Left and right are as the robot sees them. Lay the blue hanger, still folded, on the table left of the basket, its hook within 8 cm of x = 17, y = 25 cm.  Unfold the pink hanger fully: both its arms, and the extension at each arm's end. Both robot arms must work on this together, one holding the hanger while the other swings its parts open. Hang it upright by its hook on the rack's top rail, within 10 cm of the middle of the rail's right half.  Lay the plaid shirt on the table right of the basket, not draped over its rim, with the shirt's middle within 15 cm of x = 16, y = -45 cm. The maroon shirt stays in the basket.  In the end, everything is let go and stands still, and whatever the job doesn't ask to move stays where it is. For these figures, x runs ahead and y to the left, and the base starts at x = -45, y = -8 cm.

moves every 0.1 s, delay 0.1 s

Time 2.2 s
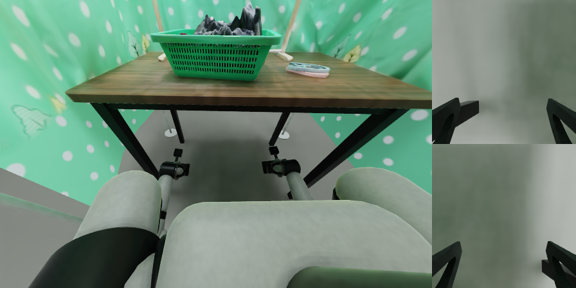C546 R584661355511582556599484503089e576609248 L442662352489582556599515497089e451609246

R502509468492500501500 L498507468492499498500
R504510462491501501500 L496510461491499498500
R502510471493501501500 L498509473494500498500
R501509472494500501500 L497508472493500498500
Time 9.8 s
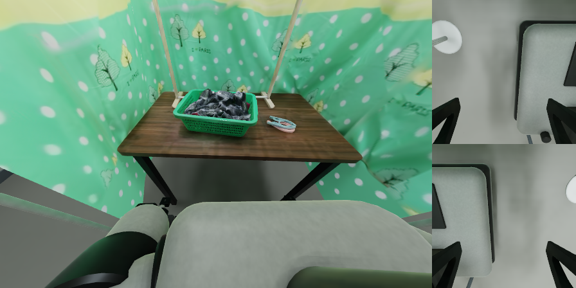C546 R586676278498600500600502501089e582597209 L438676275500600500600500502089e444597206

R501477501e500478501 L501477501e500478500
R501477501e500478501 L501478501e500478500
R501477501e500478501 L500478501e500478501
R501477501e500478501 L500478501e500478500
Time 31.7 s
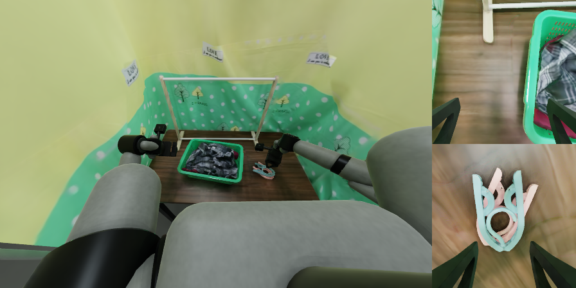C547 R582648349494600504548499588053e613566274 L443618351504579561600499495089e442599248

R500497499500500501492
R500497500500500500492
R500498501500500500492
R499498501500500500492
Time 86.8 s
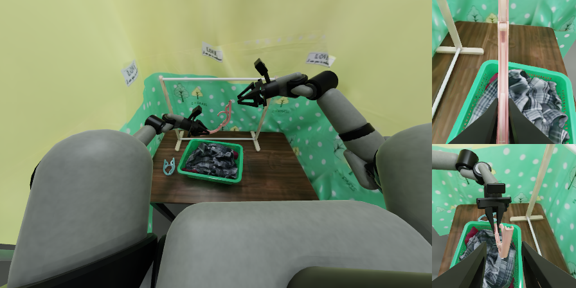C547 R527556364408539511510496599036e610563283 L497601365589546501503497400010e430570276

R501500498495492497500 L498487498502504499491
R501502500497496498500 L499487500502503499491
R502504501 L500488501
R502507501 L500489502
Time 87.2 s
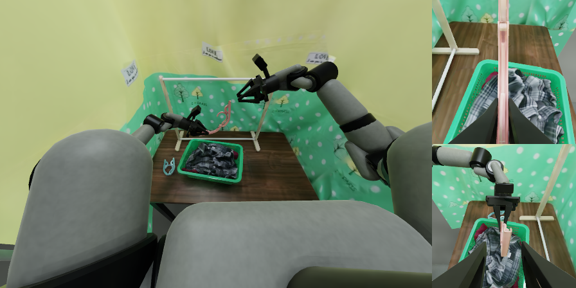C547 R527554363409542501501498600036e609559286 L496600363589546498499497400010e429569276

R503508501 L500489502
R503508501 L501489502
R502508501 L501489502
R502506500 L501491502
R502505500 L501494501
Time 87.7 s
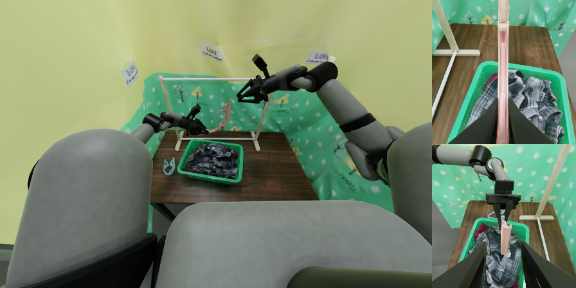C547 R527555363409542501501499600036e609559286 L496599364589546498499498400010e429569276

R502503501 L501497500
L500498500
hold
hold
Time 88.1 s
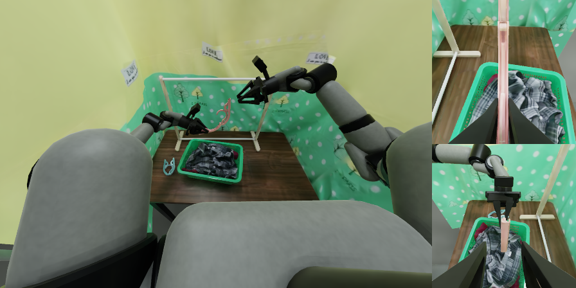C547 R527556364409542502501499600036e609559286 L496598364589545498498499400010e429569276

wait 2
R493503500
R487507500499500500500
R484507500
R487504502
R490502502
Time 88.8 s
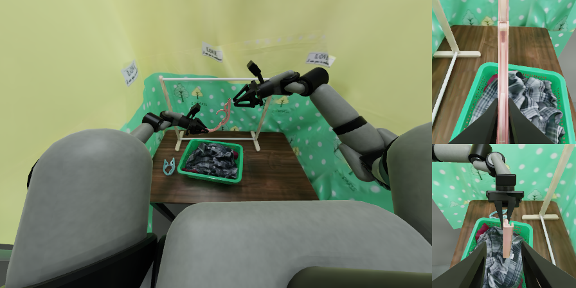C547 R523559363409542500501501600036e607561286 L496598364589545498498499400010e429569276

R494500502
R495499501
R495500502500500501500
R493501501
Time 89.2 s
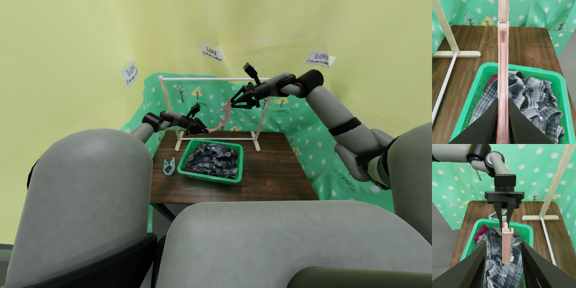C547 R520561363409542500501501600036e606562287 L496598364589545498498499400010e429569276

R493501501
R493501501
R495499501500500500495
R498498501500500500495
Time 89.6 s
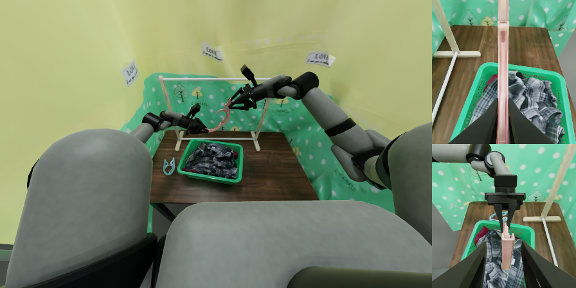C547 R518562363409542500501502600035e605562288 L496598364589545498498499400010e429569276

R499497502501500500495
R499496502501500500495
R499496501501500500495
R499496500501500500495
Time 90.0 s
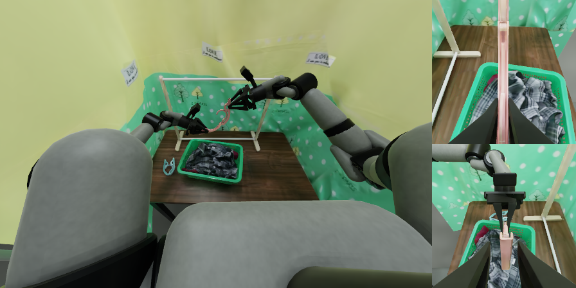C547 R518563364409542500501503600027e605563288 L496598364589545498498499400010e429569276

R499496500501500500495
R500496501501500500495
R500497500500500500495
R500498500500500500495
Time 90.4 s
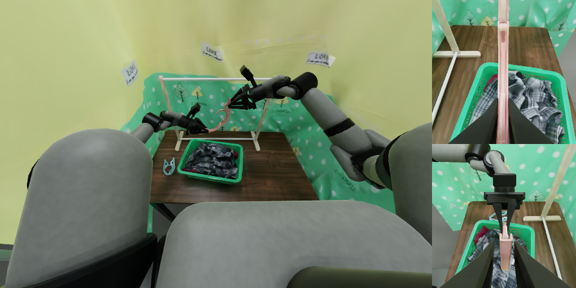C547 R518562364409542500501502600020e605562288 L496598364589545498498499400010e429569276

R500499500500500501495
R500498500500500501495
R499499500500500500495
R499500500500500500495
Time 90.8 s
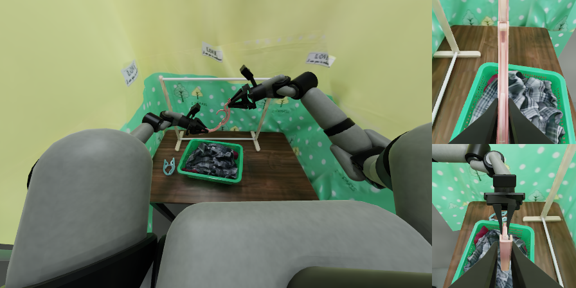C547 R518562364409542500501502600012e605562288 L496598364589545498498499400010e429569276

R500499500500500500495
R500499499500500500495
R500499499500500500495
R500499500500500500495
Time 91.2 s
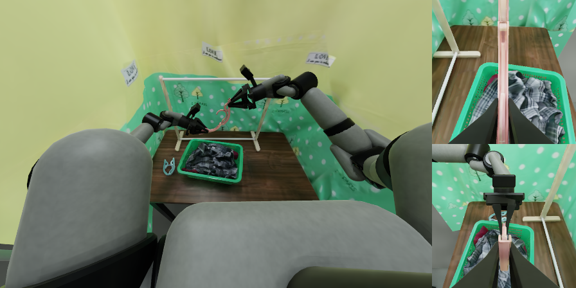C547 R518562364409542500501502600010e604562288 L496598364589545498498499400010e429569276

R500499499500500500509
hold
hold
hold
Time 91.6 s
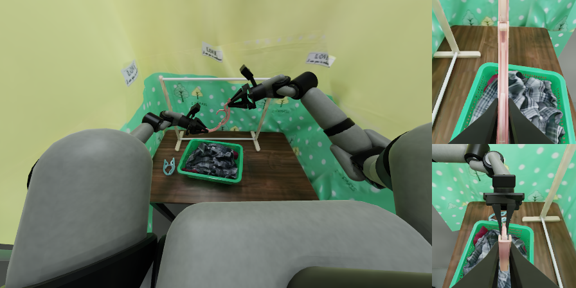C547 R518562364409542500501501600010e605562288 L496598364589545498498499400010e429569276

hold
R511504499
R521508499
R528514499
R528518499
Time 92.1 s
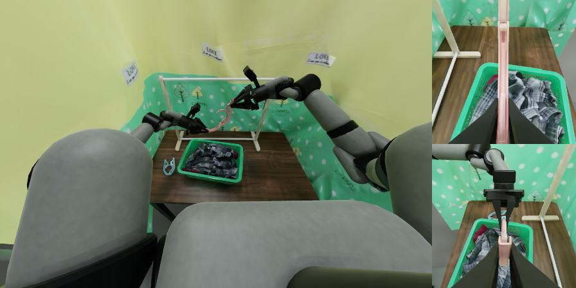C547 R522563364409541501501500600011e606563286 L496597364589545498498499400010e429569276

R525522499
R524525499
R521529500
R519531500
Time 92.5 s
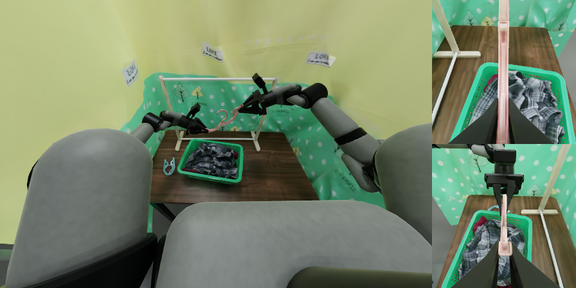C547 R530569364409541501501499600011e610565281 L496598364589545498498499400010e429569276

R514534500 L501498500
R512534499 L502497500
R507535499 L502497500
R503536498 L503496500
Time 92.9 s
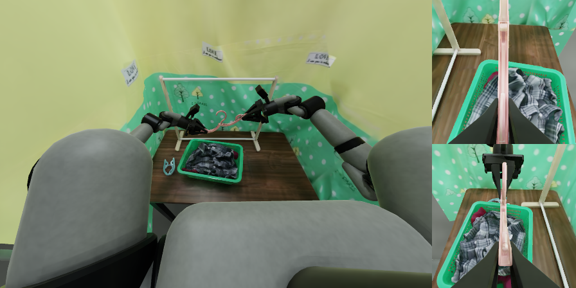C547 R535580364409541501501499600011e610569278 L494599364589546498499498400010e429568276

R498535498 L503496500
R494528498 L503496500
R492519498 L502496500
R491513499 L502497500
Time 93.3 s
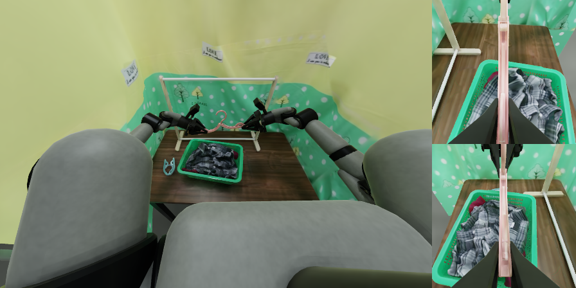C547 R536592364410543501502502600011e609573276 L495598364589546498499498400010e429568276

R490510499 L502498500
R490508499 L502499500
R491506499 L501499499
R491505499
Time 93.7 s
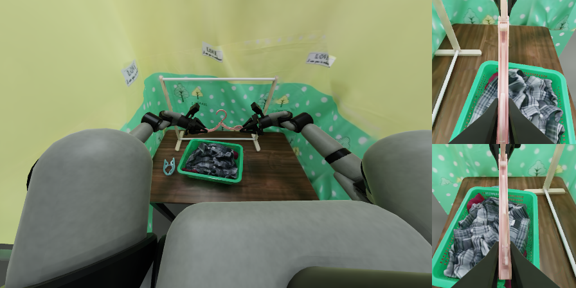C547 R535597364410543501502502600011e608574276 L495598364589546499499499400010e429568276

R491505499
R490505499
R491503499
R493500499
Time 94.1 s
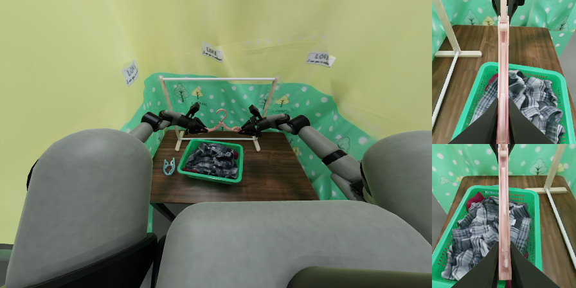C547 R533600364410543501502502600011e607576276 L495597364589545498499499400010e429568276

R495498500 L500502499
R495498500 L500502500
R495498500 L500502500
R496497500 L500502499
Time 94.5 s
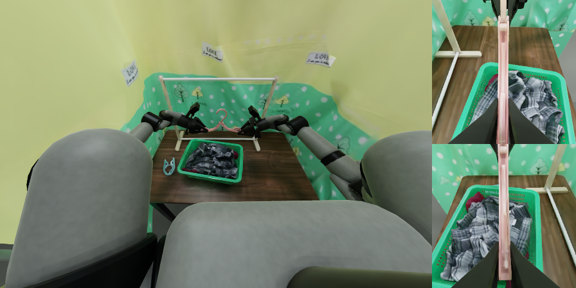C547 R532600364410543501502502600010e607576277 L495597364589545498499499400010e429568276

R496496499 L499502499
R496497499 L499503499
R496496499 L499502499
R497496499501499501514 L499502499
R497496499501499501510 L499502500
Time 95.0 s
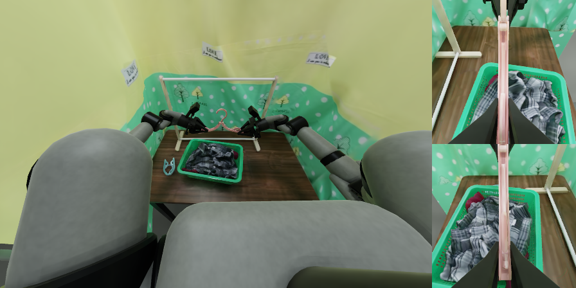C547 R532600364409543501502502600013e606576277 L495597364589545498499499400010e429568276

R500498500500499500505 L499502500
R504502502 L499502500
R504502501
R502499501
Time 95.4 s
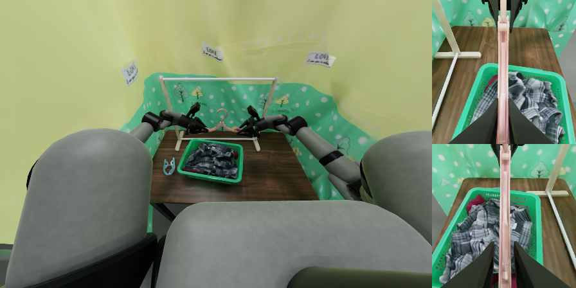C547 R531600363409542500501501600020e606577277 L496597364589545498498499400010e429568276

hold
hold
hold
hold
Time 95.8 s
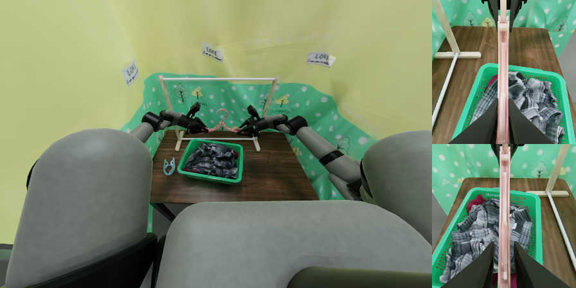C547 R531600364409542500501501600020e606576277 L496597364589545498498499400010e429568276

hold
R501496500499500492500
R501492500499500484500
R502486502501500480500
R503484504502501480500
R503488503501501480500
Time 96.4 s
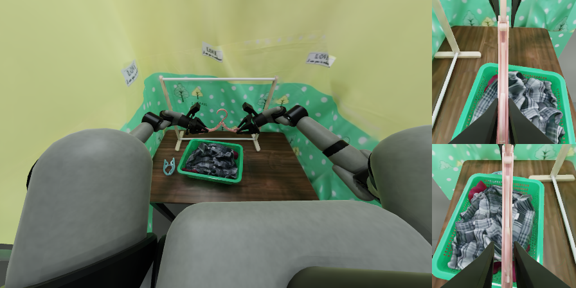C547 R531597363419559498500503600020e608568281 L496597364589545498498499400010e429568276

R503489502501500480500
R503486503501500480500
R502485502501500481500
R501488502501500489495
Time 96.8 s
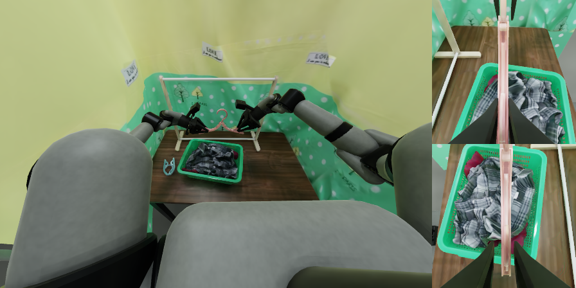C547 R532595363440580499502503600020e607558287 L496597364589545498498499400010e429568276

R498493502501500497495
R500500500500501499495
R500501500500501500495
R500501500500500500495
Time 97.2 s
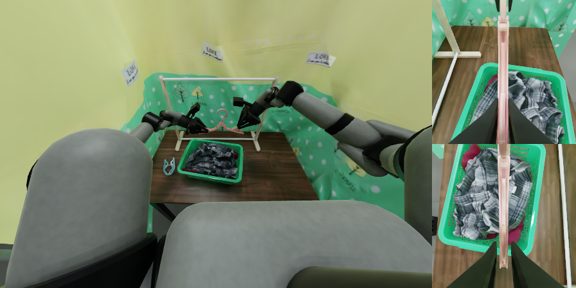C547 R532592364445583500502501600014e607553289 L496597364589545498498499400010e429568276

R500501499500500500495
R500501500500500500495
R500501500500500500495
hold
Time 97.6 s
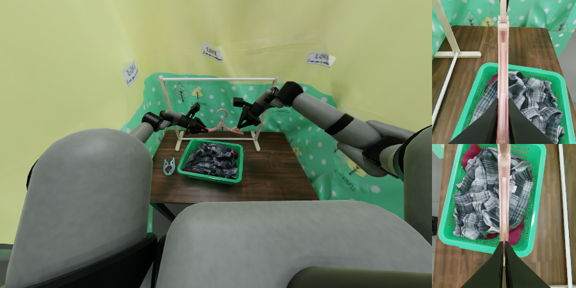C547 R532592364445583500502502600001e607553289 L496597364589545498498499400010e429568276

hold
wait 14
R500499500500500500518
R500499500500500500518
R500499500500500500514
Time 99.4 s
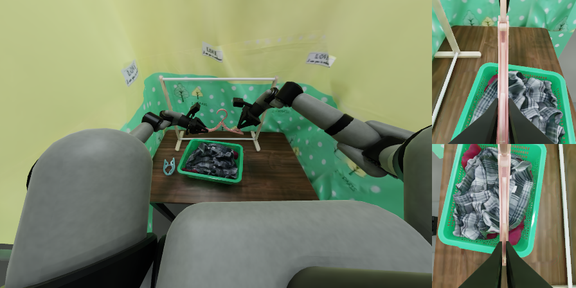C547 R532592364445583500502502600010e607554289 L496597364589545498498499400010e429568276

hold
hold
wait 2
R498501500500500501500
R496503500500500502500
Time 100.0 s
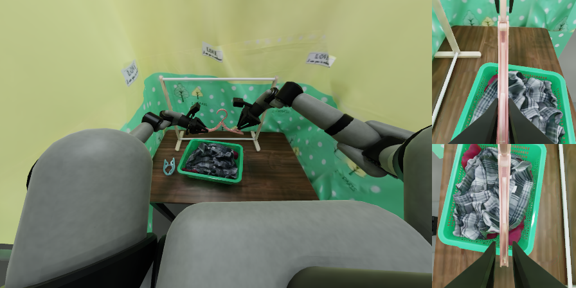C547 R532592364445583499501502600017e607554289 L496597364589545498498499400010e429568276

R495505499500500503500
R495505500
R497502500500501502500
R498499500500501502495
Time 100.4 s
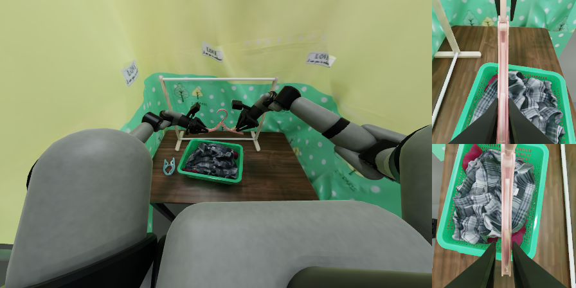C547 R530595363443582499501502600017e606556288 L496597364589545498498499400010e429568276

R500499501500500501495
R499498500500500500495
R499497500500500500495
R500497500500500500495
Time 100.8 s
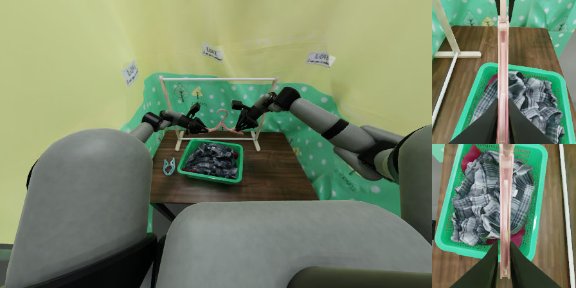C547 R530595363442582500501501600010e606557288 L496597364589545498498499400010e429568276

R500498500500500500495
hold
hold
R500498500
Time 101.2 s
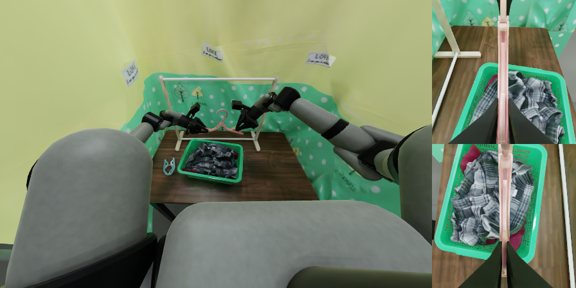C547 R530595364442582500501501600004e606557288 L496597364589545498498499400010e429568276

R500498500500500500508
R500498500
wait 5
R502496500500500508500
R504494500500500515500
R504497499500500518500
R504502498500500517500
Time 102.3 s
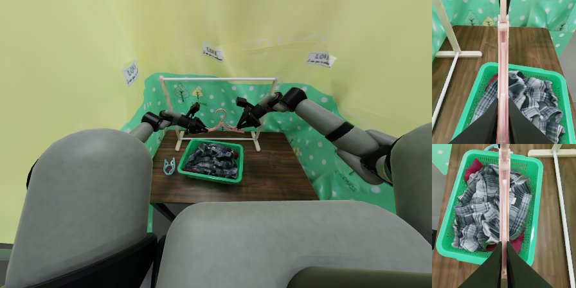C547 R531592364432573500501502600004e608560285 L495597364589545498499499400010e429568276

R505502498500500517500
R505502498500500518500
R505502498500501518500
R505503498499501517500
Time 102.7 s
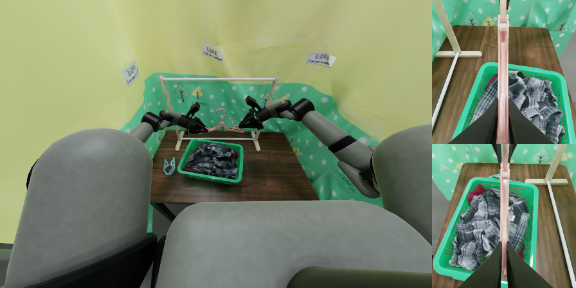C547 R533591364416554500501501600004e609568280 L495597364589545498499499400010e429568276

R505503498499500517500
R505503499500500518500
R503504499499501511514
R501505499499501503514
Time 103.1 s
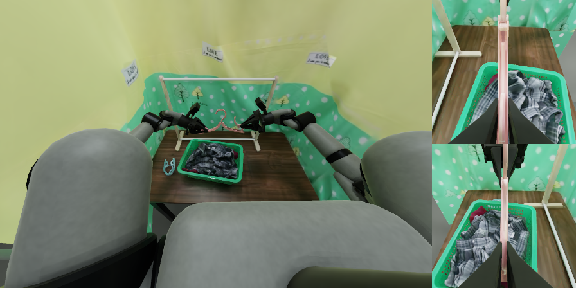C547 R535590364406533500501501600006e608575276 L495597364589545498499499400009e429568276

R500502500500500500510 L499498501
R500500500 L499498501
L499498500
L499498500
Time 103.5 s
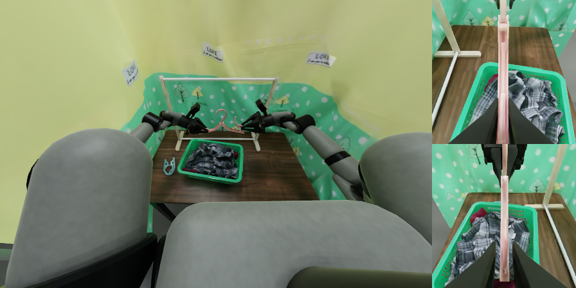C547 R535591364405531500501502600017e607577276 L496597364589545498499499400010e429568276

hold
R491495500
R482489500
R476484501
R474483501
R485490501
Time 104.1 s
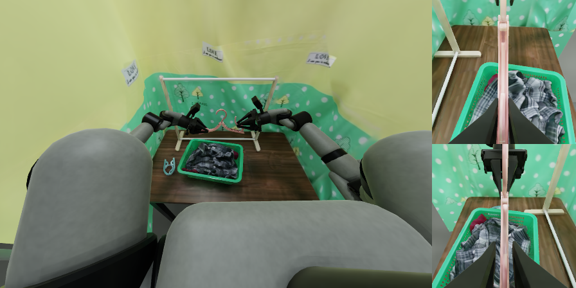C547 R529587364405531500501502600017e606576277 L496597364589545498499499400010e429568276

R494496500
hold
hold
R500502501
R500502501
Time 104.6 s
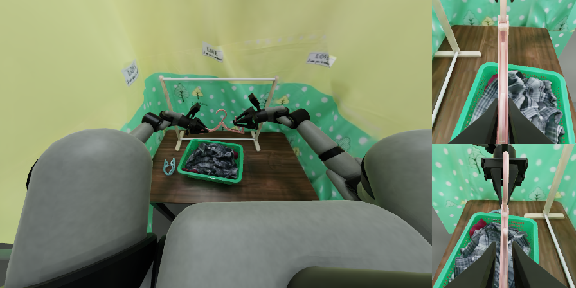C547 R526585364405530500500501600017e605576278 L496597364589545498498499400010e429568276

hold
hold
R500499500500501500495
R500499500500500500495
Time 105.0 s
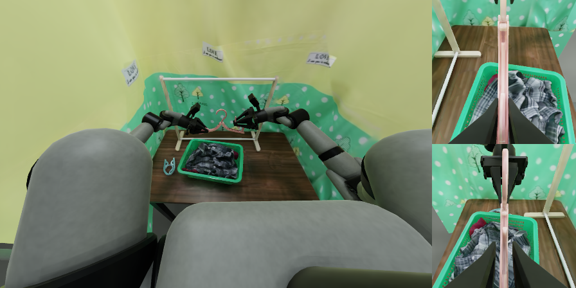C547 R526585364405531501501501600017e605576279 L496597364589545498498499400010e429568276

R500499499500500500495
R500499499500500500495
R501500499499500500495
R500499499499500500495
